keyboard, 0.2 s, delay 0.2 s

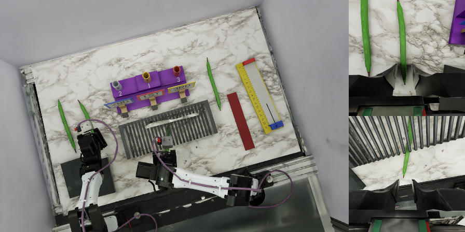R -37 1240 -67, -1 95 32, 100 -1 6, 40. L -358 1324 55, -27 70 66, 92 -1 38, 40. Camera 1342, 0 99 11, 100 0 0

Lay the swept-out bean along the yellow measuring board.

R> a1 f25 w1
